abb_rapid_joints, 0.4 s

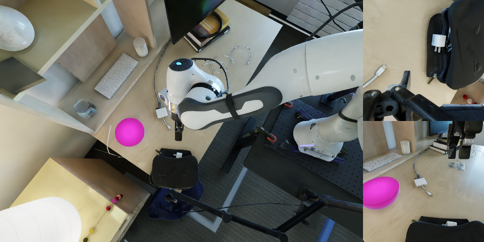R joints 23 29 1 -105 29 128 -24, 543 333 198, -20 37 -91, -42 80 42, 87. Camera 476 444 967, 11 -20 -97, -86 -52 1
MoveAbsJ [22.9,28.6,1.2,-104.7,29.4,127.5,-24.0], vmax, fine, tool0;
g_MoveTo 87.2;

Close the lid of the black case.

Stop;
